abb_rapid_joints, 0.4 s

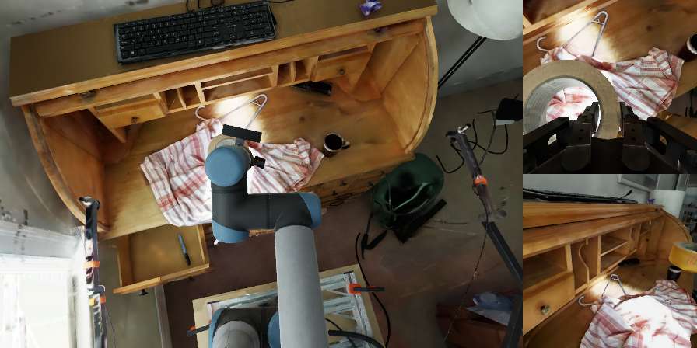R joints -194 -105 122 -134 -95 14, 477 -2 485, 40 -19 -90, -48 -88 -3, 24. Camera 153 36 1260, 32 -9 -94, -26 -96 0
MoveAbsJ [-194.0,-104.7,122.4,-133.6,-94.9,13.7], vmax, fine, tool0;
g_MoveTo 23.6;

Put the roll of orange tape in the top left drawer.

MoveAbsJ [-190.7,-105.6,125.5,-135.3,-96.0,15.4], vmax, fine, tool0;
g_MoveTo 0.0;
